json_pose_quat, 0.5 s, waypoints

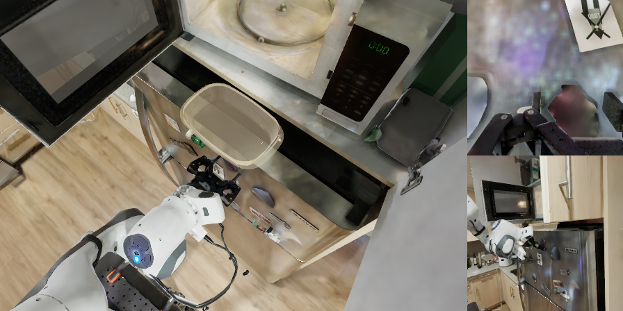R 566 -81 -191, 86 4 -51, 9 97 22, 67. Camera 297 -289 547, 37 26 -89, 58 -82 0
{"arm": {"position": [0.566, -0.081, -0.191], "rotation": [0.487, 0.095, 0.865, 0.075], "gripper": 0.067}}

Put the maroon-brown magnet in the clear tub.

{"arm": {"rotation": [0.484, 0.096, 0.866, 0.078], "gripper": 0.035}}
